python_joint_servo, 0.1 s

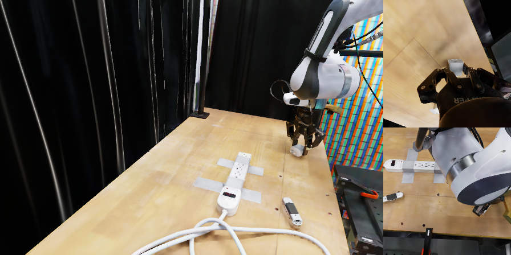R joints -20 20 -16 -151 28 170 -115, 303 -281 24, 0 -2 -100, -78 62 -1, 43. Camera 430 578 426, 29 -87 -40, -94 -33 4
arm.servo_j([-0.356, 0.354, -0.280, -2.627, 0.494, 2.960, -2.002])
arm.gripper.move(0.043)

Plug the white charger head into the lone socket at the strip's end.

arm.servo_j([-0.197, 0.296, -0.414, -2.629, 0.466, 2.874, -1.697])
arm.gripper.move(0.002)
